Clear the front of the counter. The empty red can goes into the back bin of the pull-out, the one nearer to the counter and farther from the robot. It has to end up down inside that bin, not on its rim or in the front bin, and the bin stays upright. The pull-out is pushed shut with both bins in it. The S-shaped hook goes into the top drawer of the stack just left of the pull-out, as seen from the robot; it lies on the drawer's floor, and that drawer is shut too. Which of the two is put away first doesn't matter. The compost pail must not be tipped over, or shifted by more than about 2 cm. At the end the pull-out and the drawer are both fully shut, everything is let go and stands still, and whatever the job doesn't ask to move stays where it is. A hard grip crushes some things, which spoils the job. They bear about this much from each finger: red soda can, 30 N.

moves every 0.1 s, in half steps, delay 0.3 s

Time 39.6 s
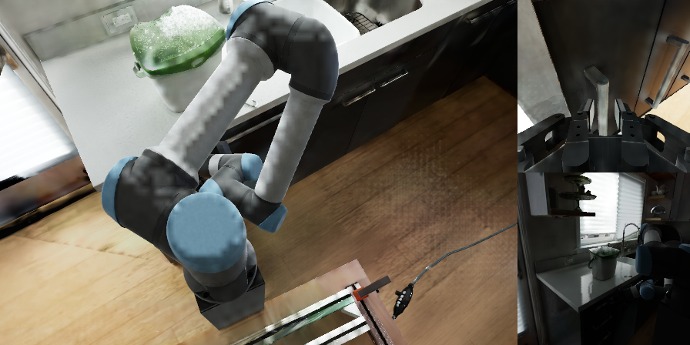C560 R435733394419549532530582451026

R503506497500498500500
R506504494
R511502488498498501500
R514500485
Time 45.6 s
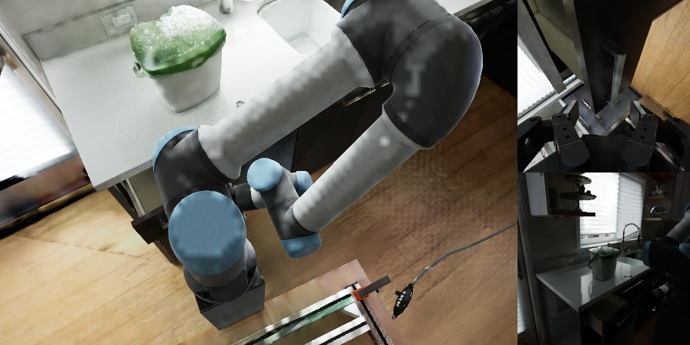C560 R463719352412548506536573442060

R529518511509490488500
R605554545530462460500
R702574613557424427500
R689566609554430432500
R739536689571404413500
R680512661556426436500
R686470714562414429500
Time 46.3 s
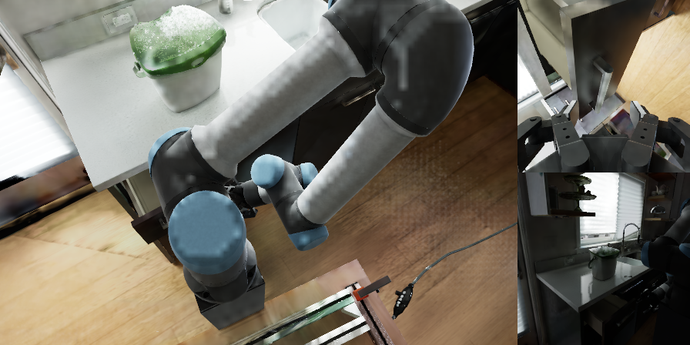C560 R470723354417555503547573451060

R632464669547436447500
R610450665543442453500
R569460618529460468500
R543472578519474481500
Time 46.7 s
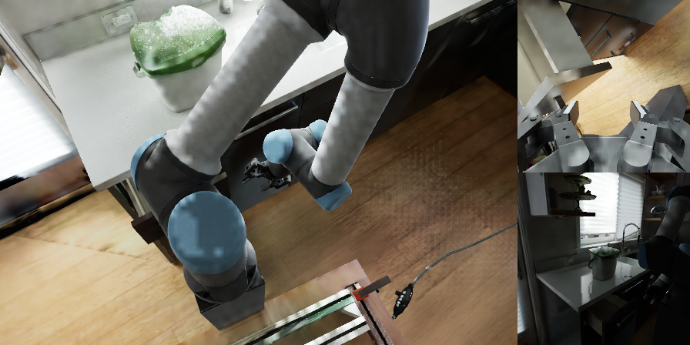C560 R496728373439579495579560491060

R522482545511486490500
R511492524504494494500
R505496513
R503498508
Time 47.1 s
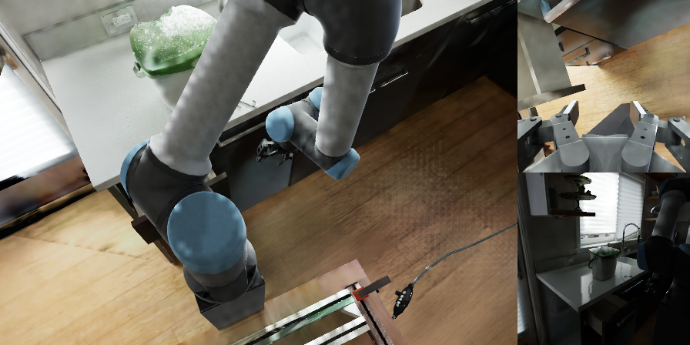C560 R508723391456590497588544520060

R502498506
hold
hold
hold
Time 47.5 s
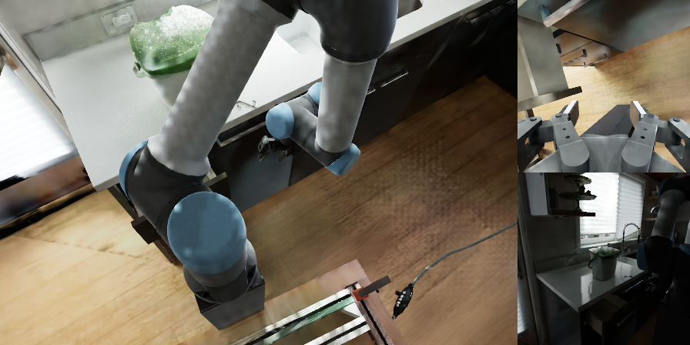C560 R509722393458591497588542522060

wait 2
R500496517505490496500
R496480572514464486500
R483452648530430472500
R454416724545398461500
R455422696539410465500
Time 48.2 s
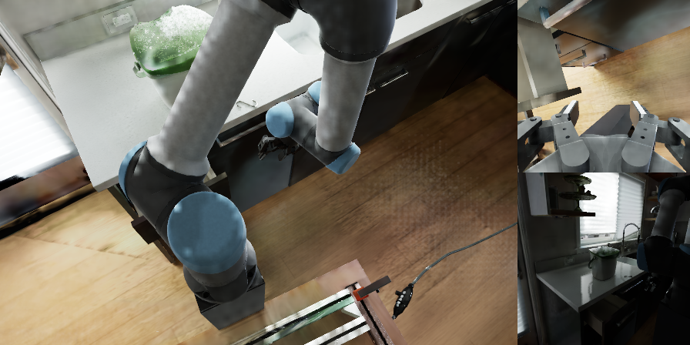C560 R509722394459591497588541523060

R417396727544398463500
R392382723545402465500
R407404673535422473500
R410414642528436477500
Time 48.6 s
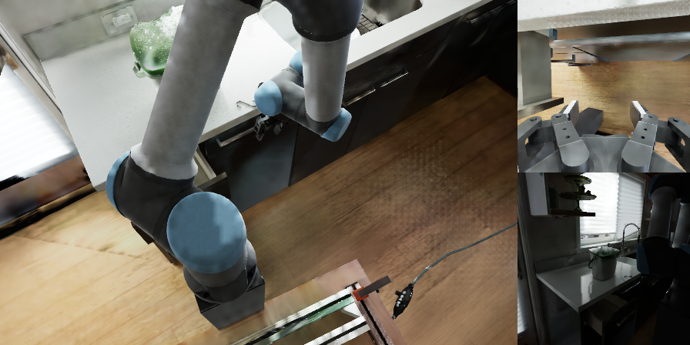C560 R506715415471596499579524556060

R439442590518460485500
R460464555512476492500
R478480529507486495500
R490490514504494499500
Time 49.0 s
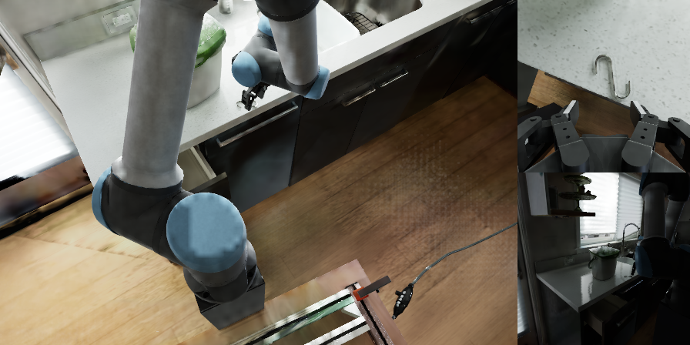C560 R496703437483598506557505582060

R496496506
R499498503
hold
hold
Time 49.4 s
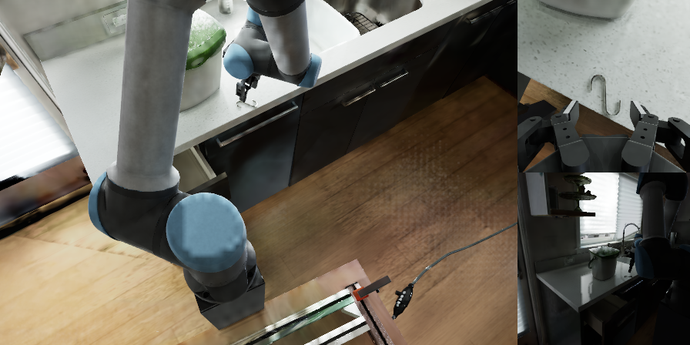C560 R492700442485598508551501586060

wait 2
R498512501500498500460
R496524501500498500460
R493536505500498500460
R491546505
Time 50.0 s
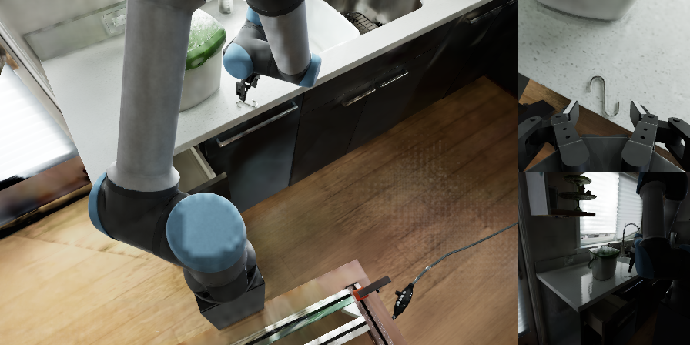C560 R492700442485598509550500586060

R491550503498498501468
R491554503498496501482
R491552503498496501495
R492546501
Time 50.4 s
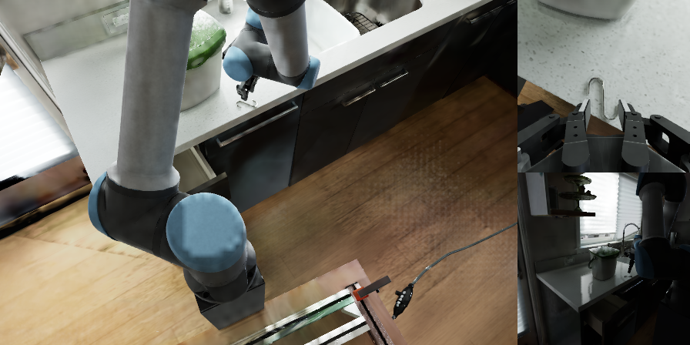C560 R491702443485598509550499587027

R492542501
R494534500
R496528499
R496522499
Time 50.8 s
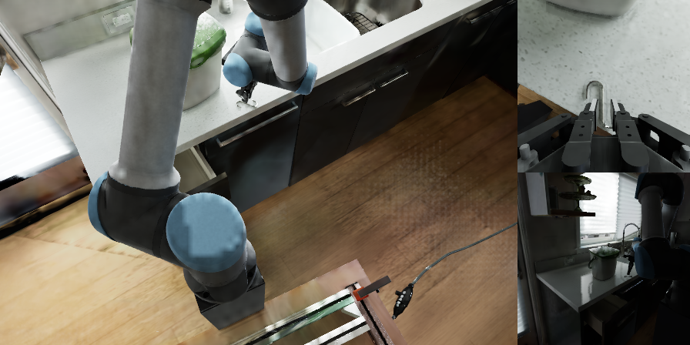C560 R490708444485598509548499588015

R497518497
R497514497498500501484
R497512497498500501484
R499510496498502501484
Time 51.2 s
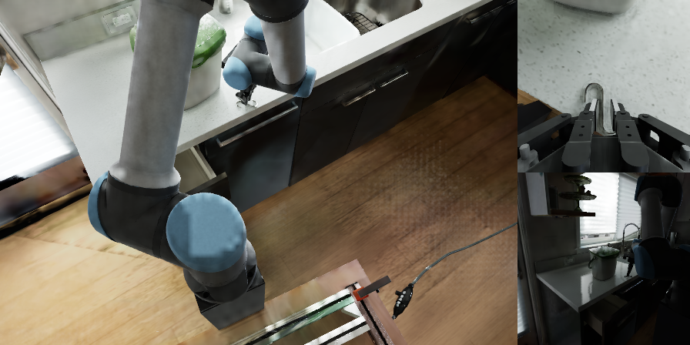C560 R490710444485598509548499588015

R499508496
R499504496
R499502496
R502490495
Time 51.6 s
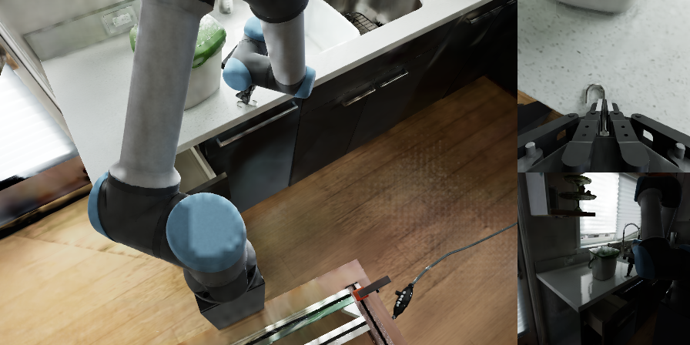C560 R490711444485598509548500588002

R504478492
R506466492
R506458494
R508452493
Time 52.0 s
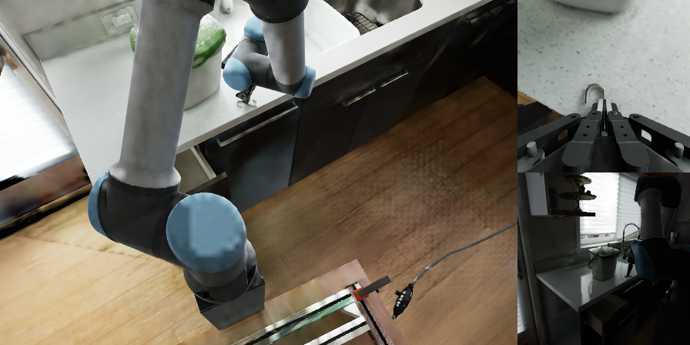C560 R490711444485598509548500588001

R508450493
R510448492
R510450492
R509462495
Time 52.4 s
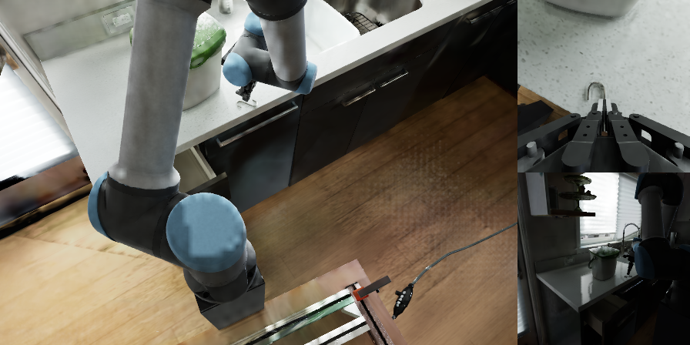C560 R490707444484598508548500588001

R507472495
R505482496
R505490496
R503494497
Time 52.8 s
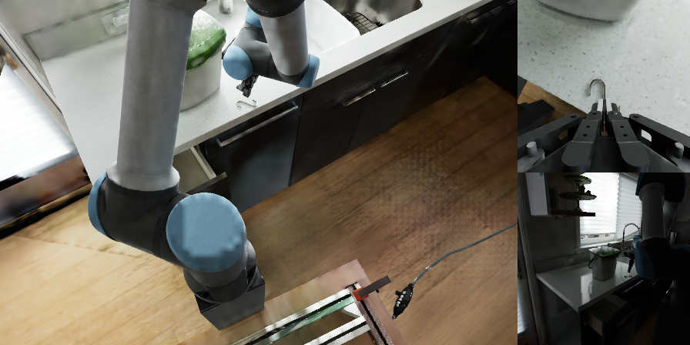C560 R491701443484598508548500588001

R503496497
R503496497
R501498497
R502498499
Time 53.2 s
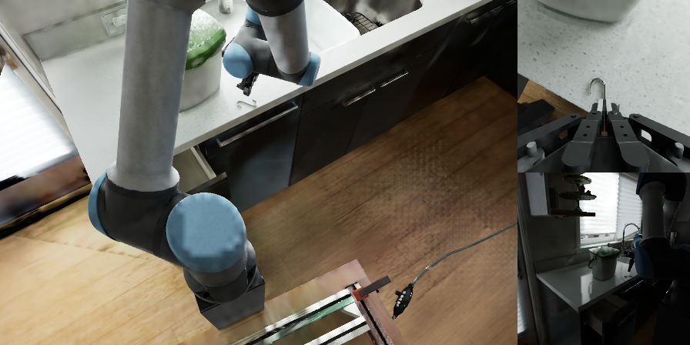C560 R491700443484598508548500588001

hold
hold
hold
R499512503500500500515
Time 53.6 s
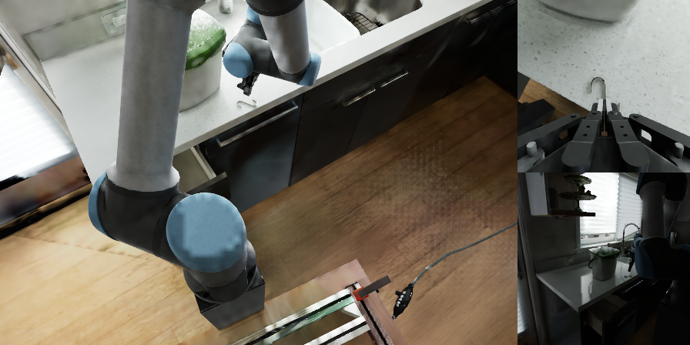C560 R491700443484598508549500587001

R497524503500500500515
R496536506500500500515
R494542506500500500515
R494548506
R491550505
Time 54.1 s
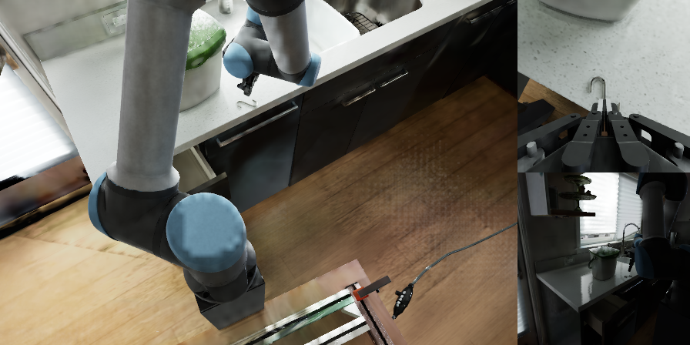C560 R492700443484598508549500587006

R491552505
R491548505
R491542505
R491534505
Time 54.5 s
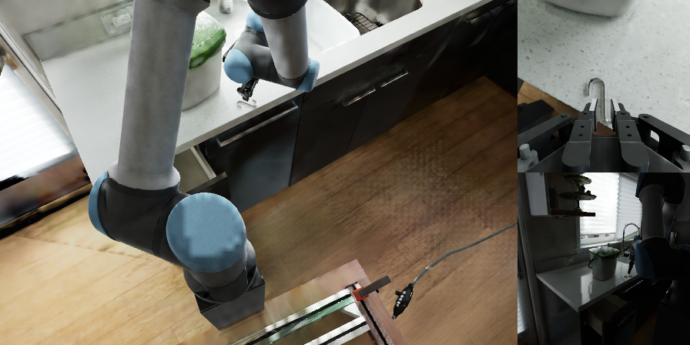C560 R491705443484598508549500587016

R492528503
R494520502
R494516502
R496512501500500500484
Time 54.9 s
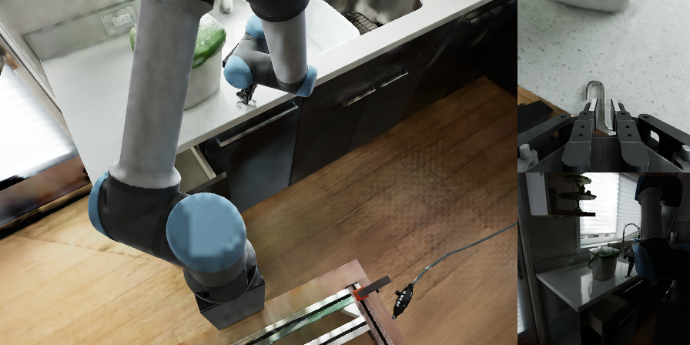C560 R491710444484598508549500587016

R496510501500500500484
R496508501500500500484
R496506501
R496506501
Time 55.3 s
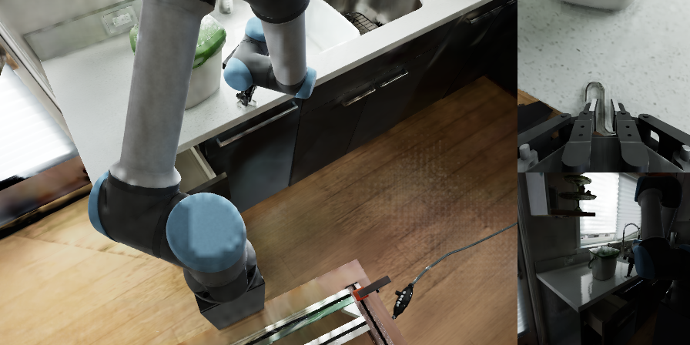C560 R490711444484598509549500587016

R496506499
R497506499
R497506497
R497506497
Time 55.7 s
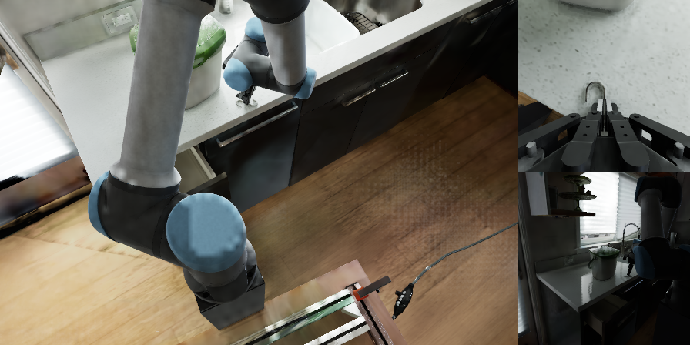C560 R490711444485598509549500587002

R497506497
R497506497
R497506497
R498502494
R498500494
R500490494
R502482493
R504470492
R506460494
R506454494
R509450495
R509448495
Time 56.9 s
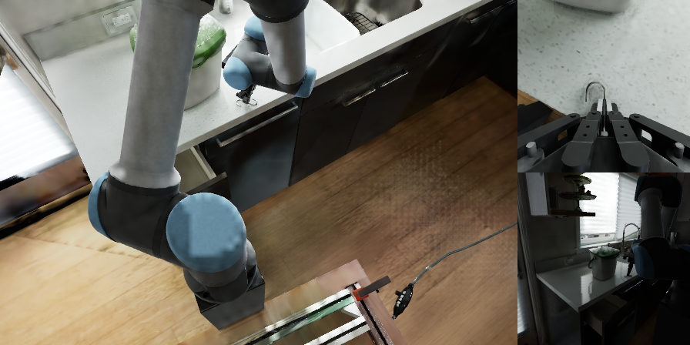C560 R490710444484598509549500587002

R509448495
R509456495
R507466495
R505478496
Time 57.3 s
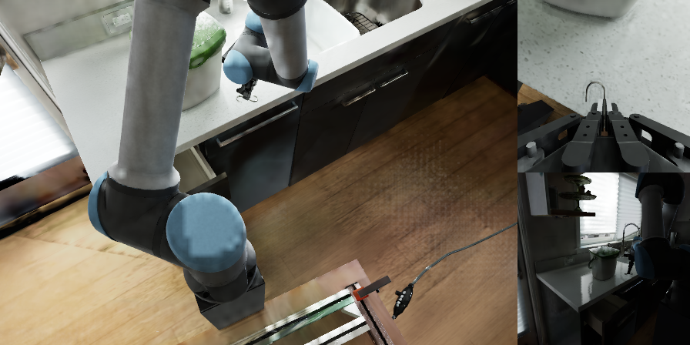C560 R491705443484598508549500587002

R503486497
R504492499
R502494499
R502494499
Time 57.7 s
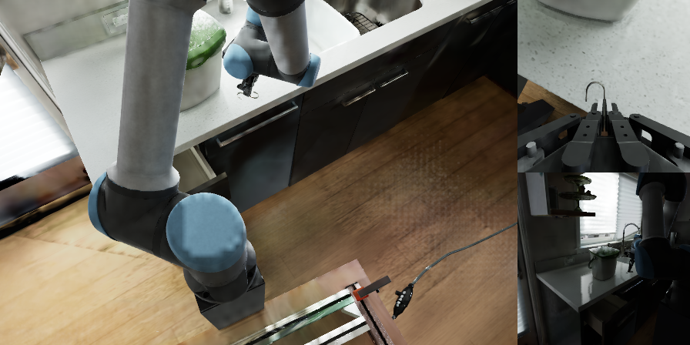C560 R491701443484598508549500587002

R502496499
R502496499
hold
hold
hold
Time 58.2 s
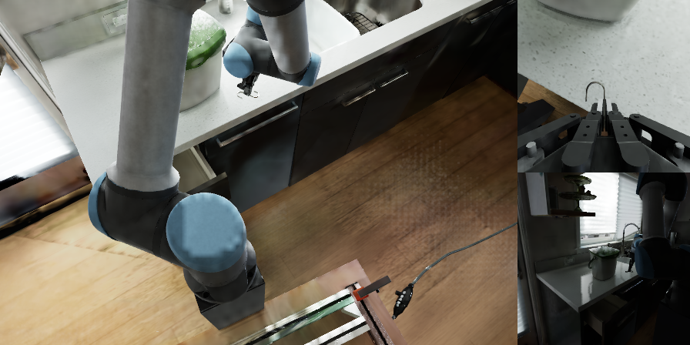C560 R492700443484598508549500587002

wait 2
R489506487
R459514457498506501499
R418526408496512501499
R375534351494518502499
R341536298492524503499
R369528328494520502499
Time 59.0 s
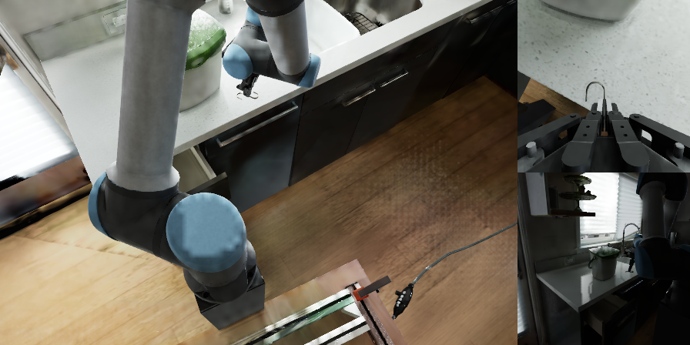C560 R491700442484598508549500587002

R360520297494524502499
R361512278492526503499
R391506320494520502499
R396498308494520502499
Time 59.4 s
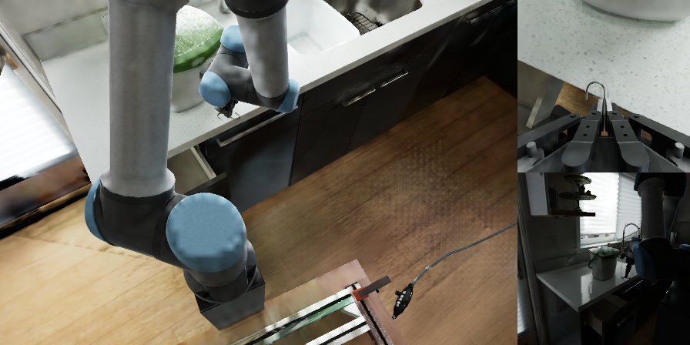C560 R474705421484598507556503583002

R409492322494518502499
R427490350496516501499
R448490391496512501499
R468492433498508501499
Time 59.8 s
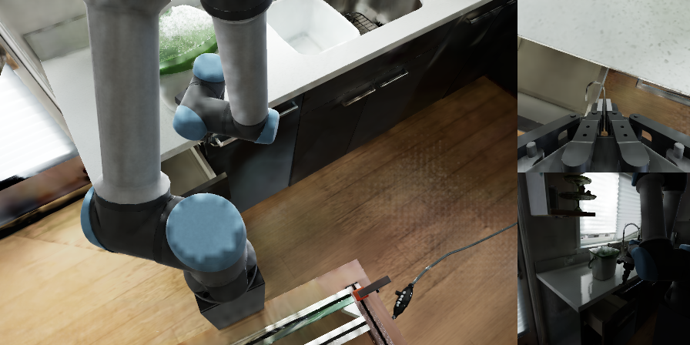C560 R460706398483598506564506577002

R484496466
R490498484
R495500493
R497500497
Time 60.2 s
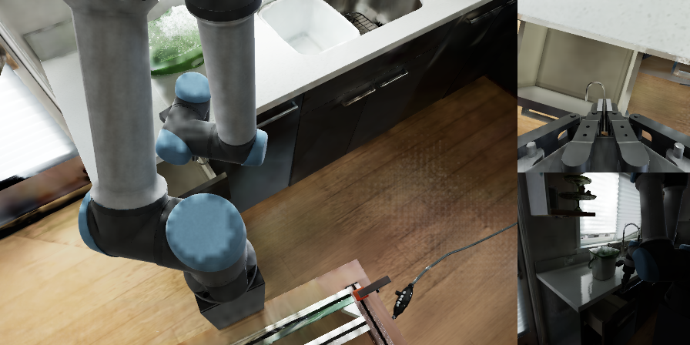C560 R453705383483598505568508573002

hold
hold
hold
hold
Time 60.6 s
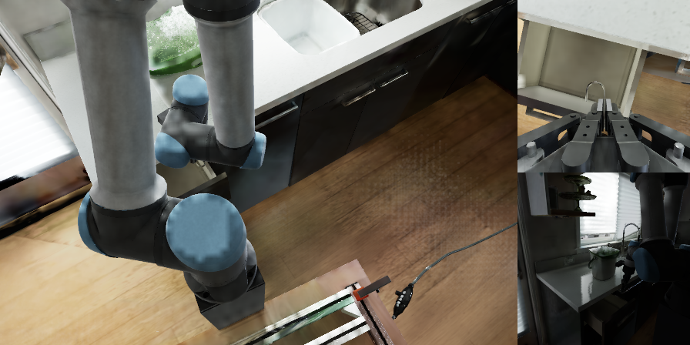C560 R452705381483598505568508573002

hold
R497504503
R491518510502504499499
R479538518504508499499
R467560527508514497499
R453584529512520498499
R439604526514524497499
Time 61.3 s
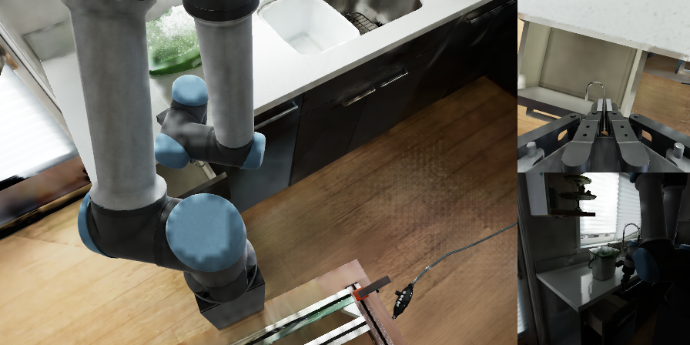C560 R452705382483598506569508572002

R429618517515528499499
R422624502515530501499
R421624488516530503499
R428614477515526505499
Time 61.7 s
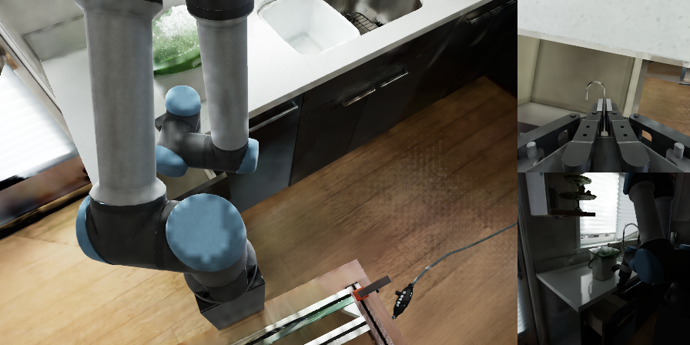C560 R448712385485598510573505568002

R439598471513522506499
R454574472510516505499
R471550478506512504499
R485530486503508501499
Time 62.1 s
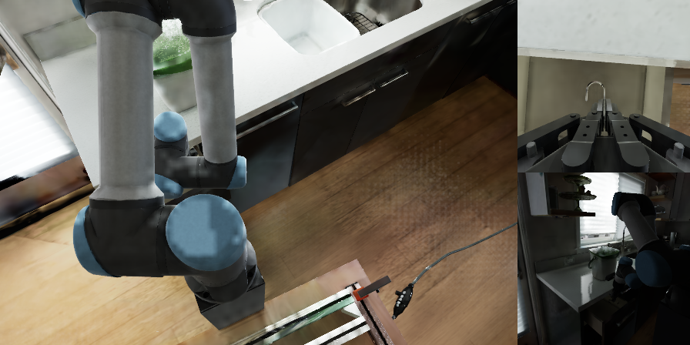C560 R437728385486597519581501558002

R493516492
R497508497
R499506498
hold
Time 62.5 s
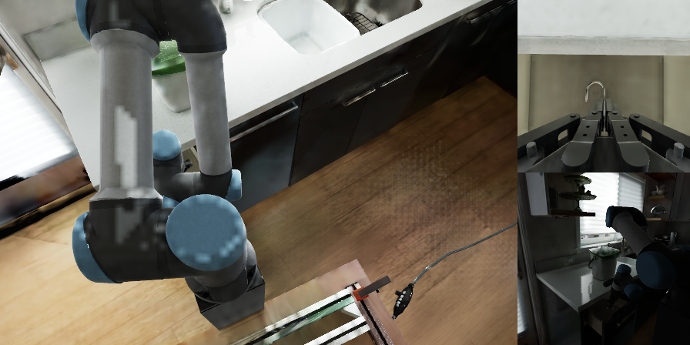C560 R433735382485596523584500553002

hold
hold
hold
hold
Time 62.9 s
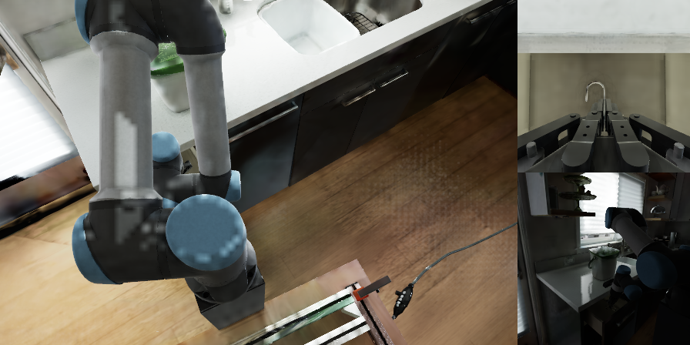C560 R433736382485596523585500553002

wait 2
R499510503
R498522505
R498534505
R496542506
R496546506
R496548506
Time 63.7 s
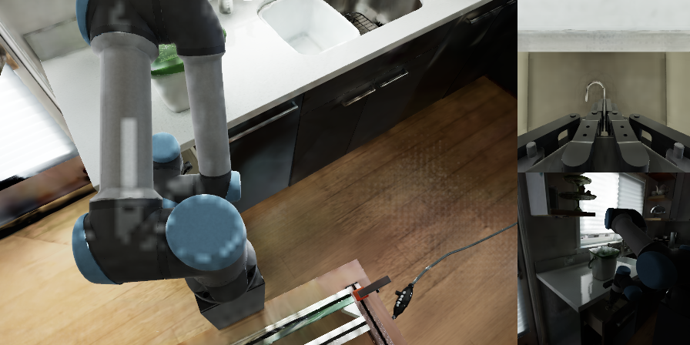C560 R433737382486596523585500553002

R496548506
R498538505
R497534503
R497532503
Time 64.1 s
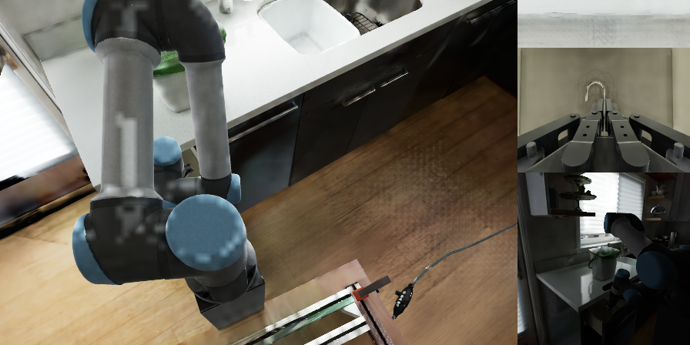C560 R432743383486596523585500553002

R499526503
R499522503
R499516503
R498510501
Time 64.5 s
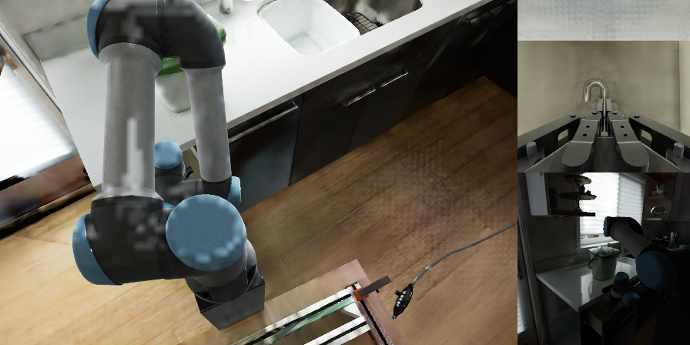C560 R432747383486596523585500553002

R498506501500500500514
R500504500500500500510
R500502500500500500510
R500500500500500500510
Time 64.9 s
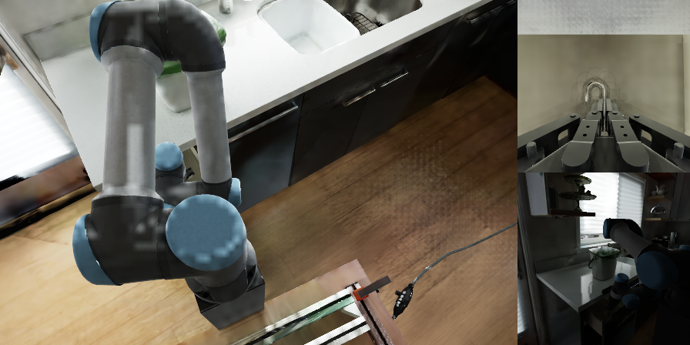C560 R432749383486596523585500553002

R500498500
R500494500
R501482497
R503470497
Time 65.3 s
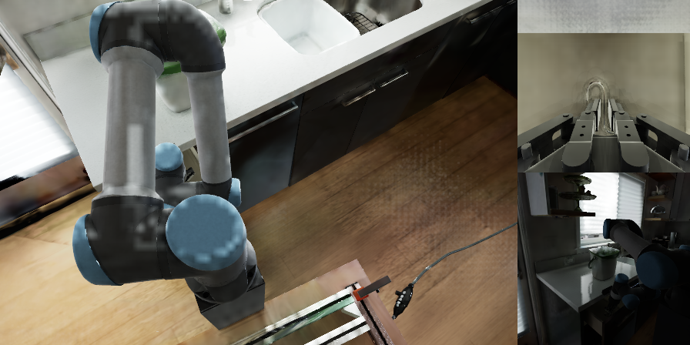C560 R432749383486596523585500553012

R502460495
R504454494
R504450494
R505448496
R505448496
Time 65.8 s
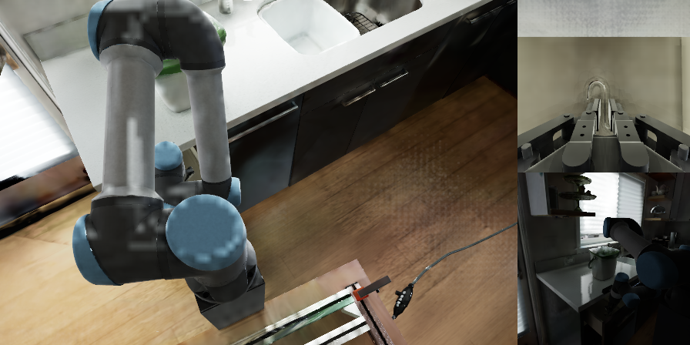C560 R432747383486596523585500553011

R505450496
R503460497
R503472497
R502482499
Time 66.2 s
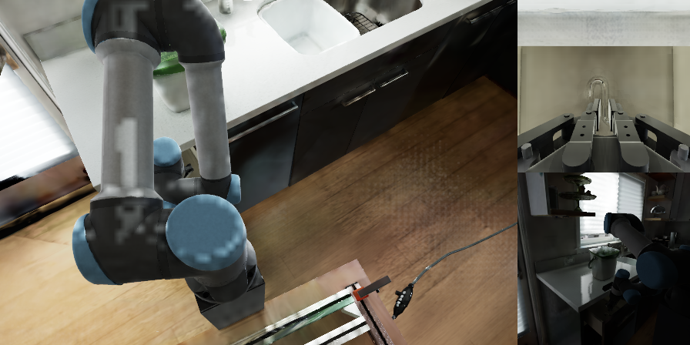C560 R432741382486596523585500553011

R502490499
R501494502
R501494502
R501496502
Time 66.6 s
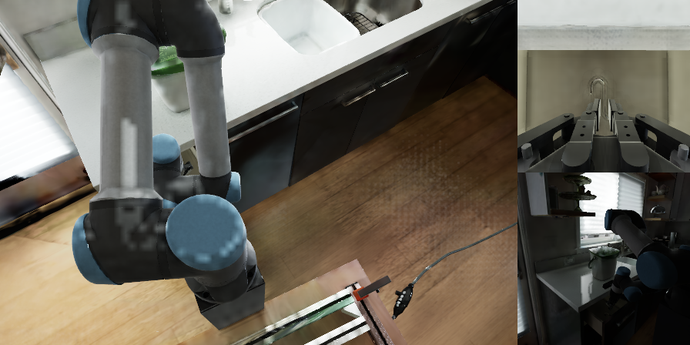C560 R432738382486596523585500553011

hold
hold
hold
hold
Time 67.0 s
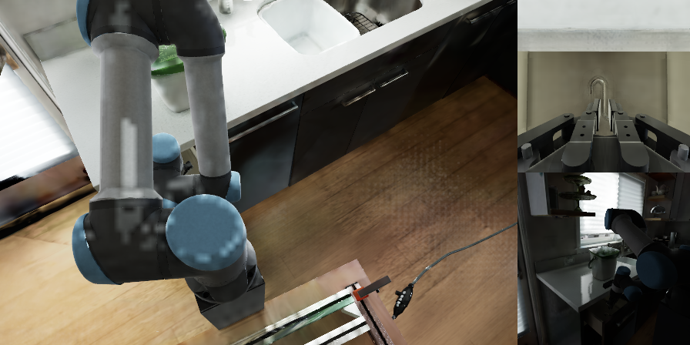C560 R433737382486596523585500553011

hold
R512492504501500497500
R548466515501500491500
R597430523500500483500
R650392523499502473500
R694364509494502466500
R717350484491502463500
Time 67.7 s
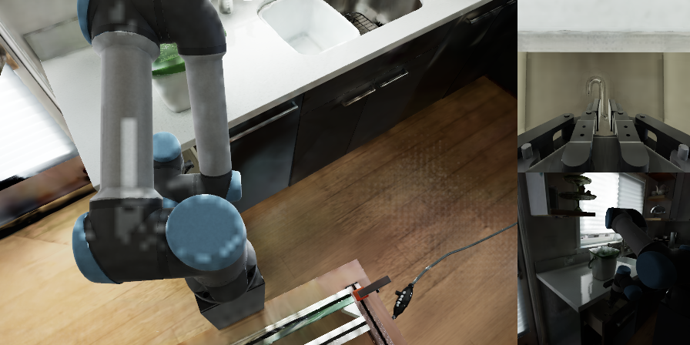C560 R433737382486596523585500553011

R673382479492502471500
R663388457488502472500
R638404447488502477500
R611422448489500481500
